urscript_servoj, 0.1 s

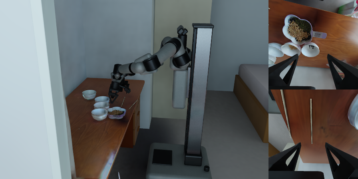R joints -29 45 -50 -117 -62 48 -99, 433 -196 88, 0 -24 -97, 100 3 0, 75. L joints -62 53 -68 -105 -45 -31 -62, 440 143 161, 21 3 -98, -15 99 0, 88. Camera 76 1790 845, 12 -93 -34, -99 -13 0
servoj([-0.5031, 0.7834, -0.8740, -2.0404, -1.0893, 0.8439, -1.7345]) # right
rq_move(44) # right
servoj([-1.0883, 0.9316, -1.1917, -1.8321, -0.7775, -0.5469, -1.0821]) # left
rq_move(5) # left

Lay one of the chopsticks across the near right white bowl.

servoj([-0.4720, 0.7688, -0.8790, -2.0135, -1.1001, 0.8512, -1.6997]) # right
rq_move(163) # right
rq_move(0) # left
